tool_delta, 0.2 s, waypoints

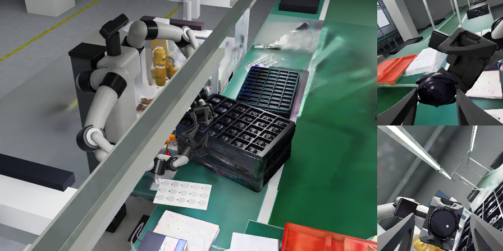R 52 1030 1459, 55 -43 72, 62 78 -1, 59. L 56 1031 1515, 0 3 -100, -94 34 1, 40. Camera 1327, 0 56 83, 100 0 0

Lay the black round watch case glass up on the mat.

R498502501500501501501 L502500502501503500495
